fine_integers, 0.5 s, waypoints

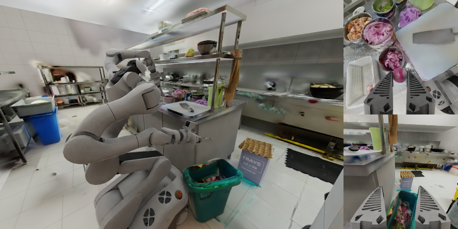R 346 -264 -74, 94 -1 -35, 0 -100 3, 119. L 455 351 121, 39 0 -92, -47 -86 -20, 50. Camera -283 -690 352, 60 72 -34, 77 -64 -1
34583,-26357,-7391,25639,298,17730,11918,45469,35117,12098,-28674,7896,-5880,4994

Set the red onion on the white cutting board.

34583,-26357,-7391,25639,298,17729,11918,45350,23340,9413,-28181,10498,-5974,3891
